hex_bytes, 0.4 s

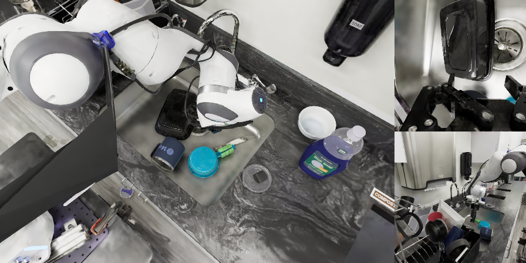R -20 821 453, -52 81 27, 74 59 -32, 88. Camera 773, 0 89 45, 100 1 0

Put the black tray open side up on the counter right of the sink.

8078258358007FC827000
